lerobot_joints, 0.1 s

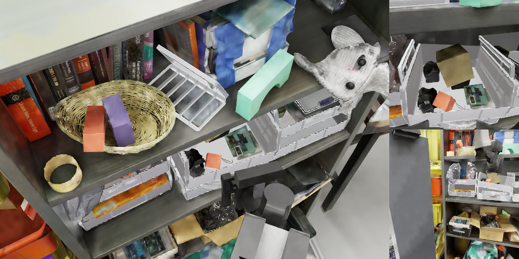R joints -14 160 83 58 -36 -10, 577 -51 241, 89 37 -27, 38 -92 -3, 70. Camera 146 0 1134, 53 6 -85, 11 -99 0
{"j1.pos": -14.2, "j2.pos": 160.4, "j3.pos": 83.3, "j4.pos": 57.9, "j5.pos": -35.5, "j6.pos": -9.6, "grip.pos": 95}

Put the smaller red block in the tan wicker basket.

{"j1.pos": -13.0, "j2.pos": 162.8, "j3.pos": 86.3, "j4.pos": 55.5, "j5.pos": -37.4, "j6.pos": -9.4, "grip.pos": 94}
